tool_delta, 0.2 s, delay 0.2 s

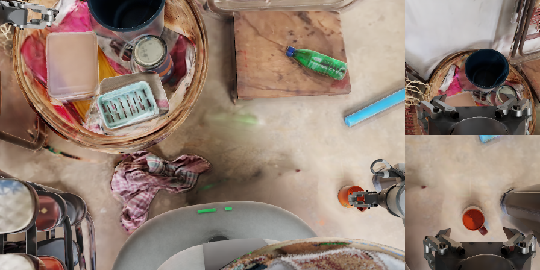R 431 1110 120, -1 99 14, 100 0 7, 96. L -309 678 415, 12 81 57, 97 2 -24, 97. Camera 1230, 0 97 25, 100 0 0

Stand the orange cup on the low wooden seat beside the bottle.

R497498514500510500501
